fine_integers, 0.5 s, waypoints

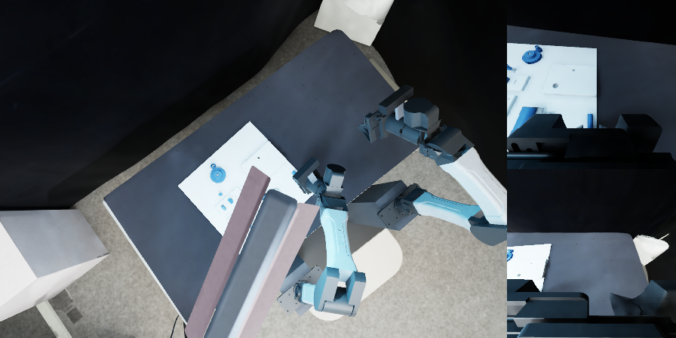R 332 -256 231, 74 -2 -67, -2 -100 0, 74. L 330 -6 51, 73 5 -69, 11 -99 4, 32. Camera 355 200 1075, 10 -8 -99, -62 -78 0
33216,-25553,23129,28627,-331,12628,7400,32951,-633,5073,-28768,-1825,-12420,3188

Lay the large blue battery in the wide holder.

33219,-25543,23119,28634,-338,12627,7400,33226,-276,3700,-28620,-1978,-12221,3164
